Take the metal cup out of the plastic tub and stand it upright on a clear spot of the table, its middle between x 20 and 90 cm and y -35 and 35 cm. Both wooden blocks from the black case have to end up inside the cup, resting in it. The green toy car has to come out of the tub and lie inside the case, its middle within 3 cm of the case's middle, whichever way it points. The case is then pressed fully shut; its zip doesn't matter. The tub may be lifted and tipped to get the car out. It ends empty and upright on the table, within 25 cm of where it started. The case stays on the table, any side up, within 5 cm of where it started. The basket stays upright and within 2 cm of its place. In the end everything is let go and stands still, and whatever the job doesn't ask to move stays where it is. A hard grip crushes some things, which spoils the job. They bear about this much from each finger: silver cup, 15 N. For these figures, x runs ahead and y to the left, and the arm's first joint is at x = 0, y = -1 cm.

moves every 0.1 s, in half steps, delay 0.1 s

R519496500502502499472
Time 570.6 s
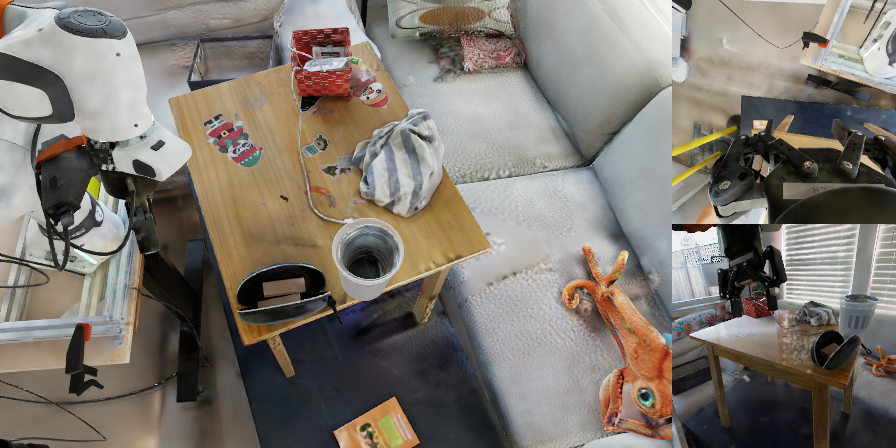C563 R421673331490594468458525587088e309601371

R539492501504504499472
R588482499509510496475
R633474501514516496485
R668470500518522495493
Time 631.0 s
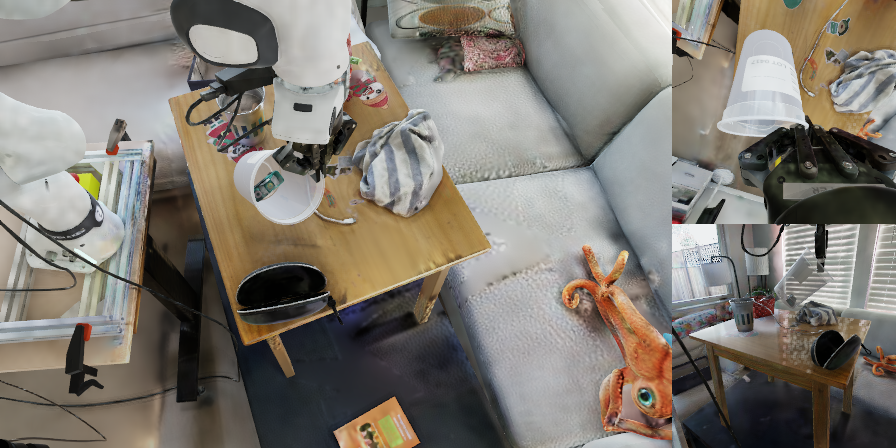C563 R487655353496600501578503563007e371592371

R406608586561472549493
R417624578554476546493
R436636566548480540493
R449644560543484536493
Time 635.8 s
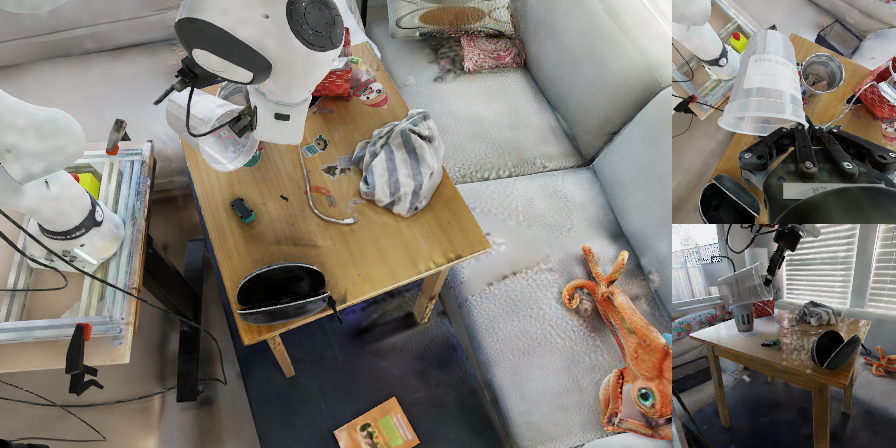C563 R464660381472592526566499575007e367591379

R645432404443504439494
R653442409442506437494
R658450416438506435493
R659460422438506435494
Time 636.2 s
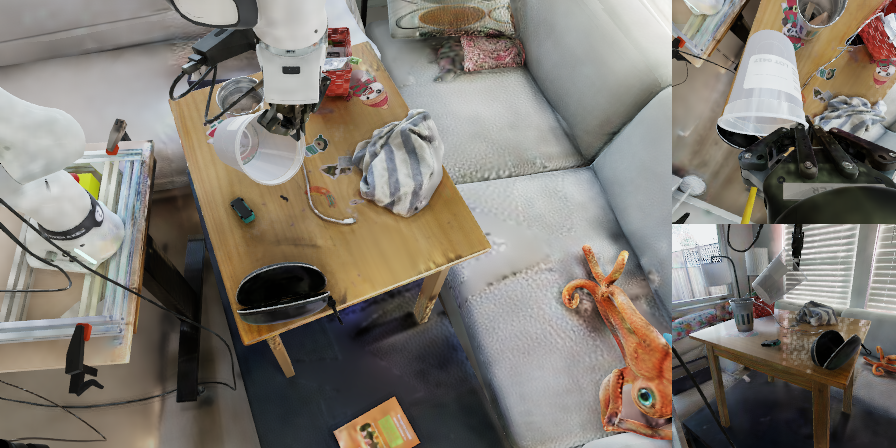C563 R486650367503600498567499574007e365591383

R655470427438506435494
R655490427439506437494
R655508427441506439494
R640530437449504448494
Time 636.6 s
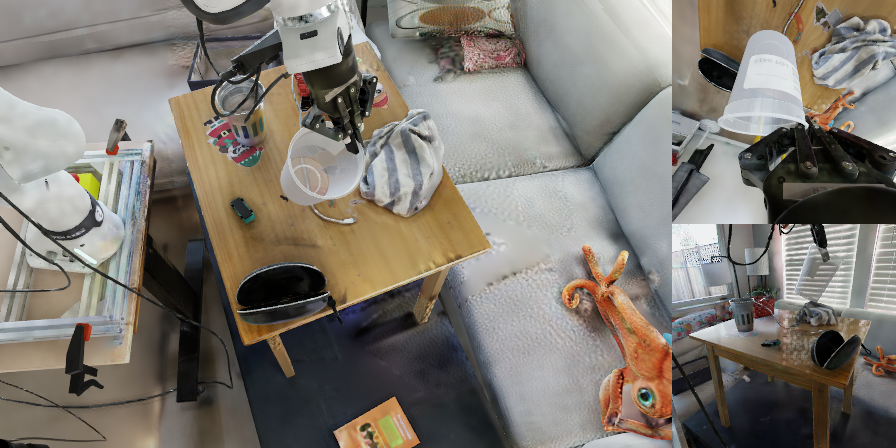C563 R508646355533587464570502571007e367592382

R613532461466500460494
R602534474477496465494
R593524485485494467494
R582560497491492472494
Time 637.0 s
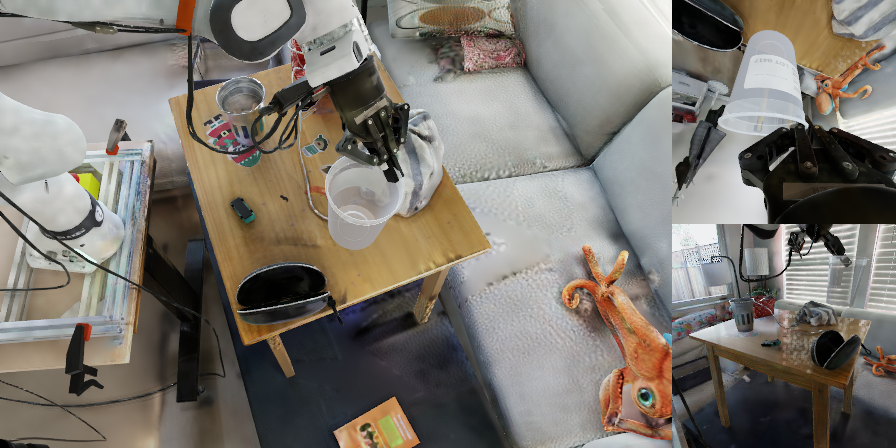C563 R520650347544572446573506568007e372592373

R570598509497490478494
R553624518501490487494
R536640526504490492494
R527622530506490494494
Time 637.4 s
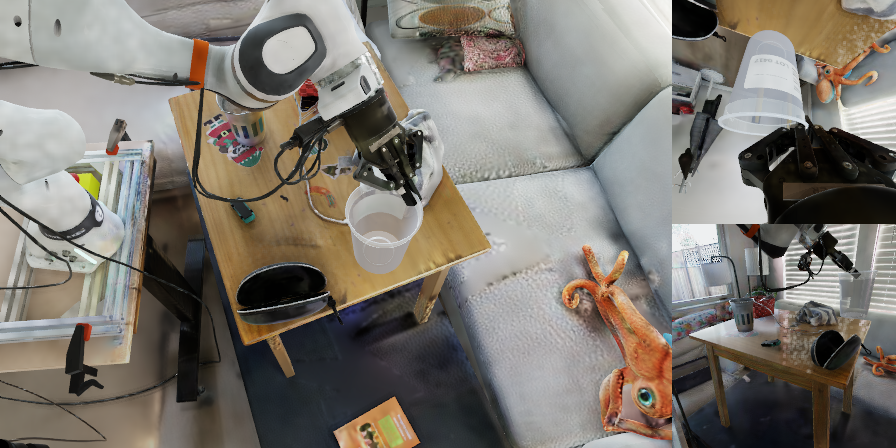C563 R527664343550564442574503567007e380596359

R523600531504492495494
R519566528504492495494
R517544530502492496494
R516526528502492496494
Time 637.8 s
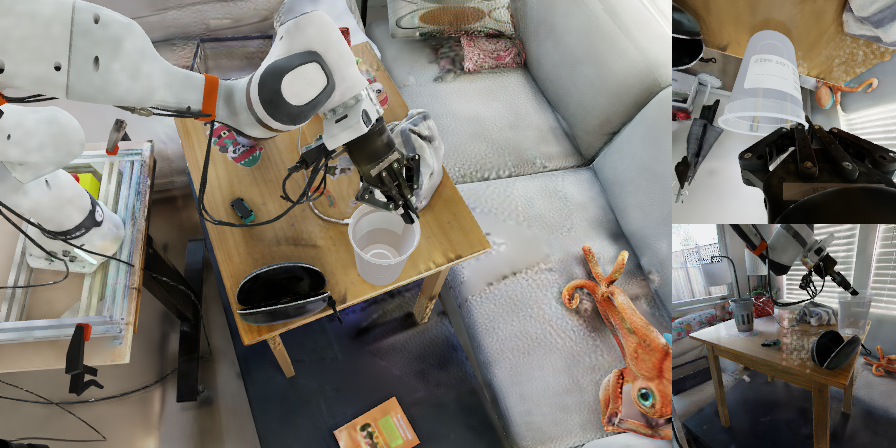C563 R528676343550565443574502568007e384598354

R515516526502492496494
R512512526499492496494
R514510524499492496494
R514510524499492496494
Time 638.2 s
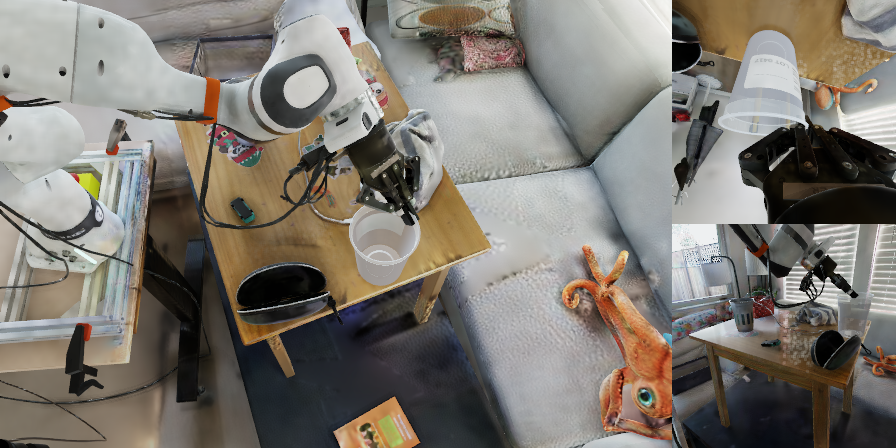C563 R528677344551565443574501568007e385599354

R512512526501492497494
R510512522501492497494
R507510514502494499494
R503506505
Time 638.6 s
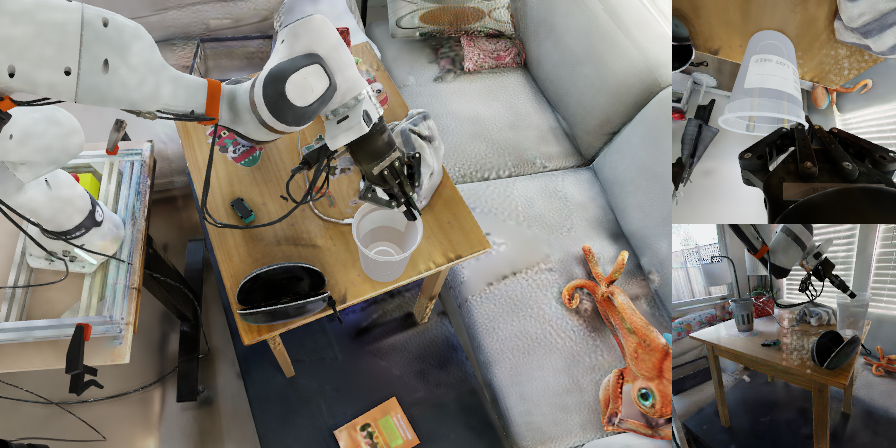C563 R529678346553564445572501570007e385599354

hold
hold
hold
hold
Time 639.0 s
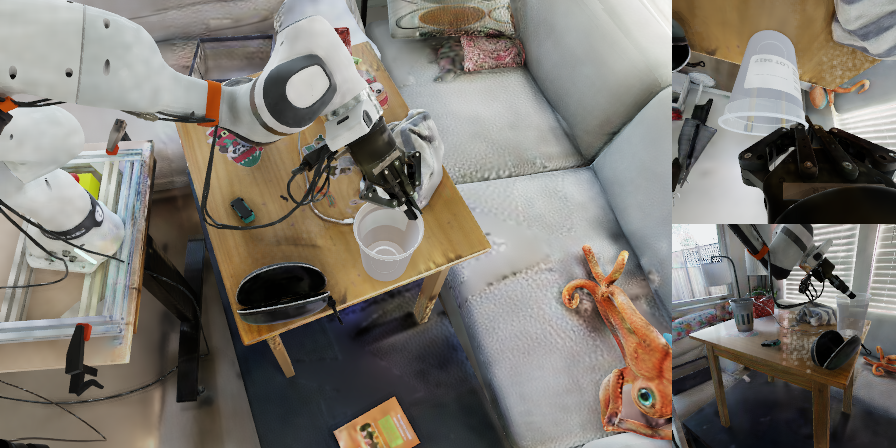C563 R530678347554564445571500570007e385599354

R500502500500500500529
R500502500500500500529
R500502500500500500527
R500500500500500500518
